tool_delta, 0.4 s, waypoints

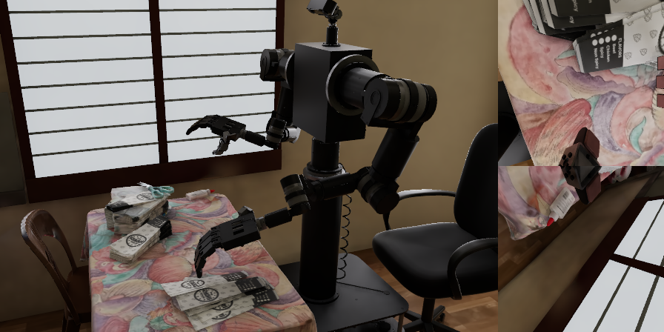R -179 718 2223, -87 38 -32, -35 0 94, 117, tips -37 84 167, 68 210 227, 65 238 202, 65 257 170. L -57 895 1549, -46 37 80, 50 -64 58, 117, tips -34 -91 164, 55 -218 212, 50 -244 186, 47 -261 153. Camera 957, 0 34 94, 100 0 0

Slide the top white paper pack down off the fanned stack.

Rt500500500i500500500m500500500r500500500 L498500495500500500499t500500500i500500500m499500500r500500500
